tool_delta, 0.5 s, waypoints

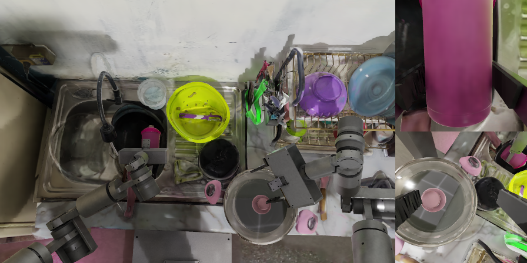R 199 966 92, -51 85 -12, -44 -14 89, 96. L -187 1204 249, 0 94 33, 100 0 0, 66. Camera 1362, 0 96 26, 100 0 0

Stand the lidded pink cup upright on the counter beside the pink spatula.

R500500500500500500499 L501568411501565506459
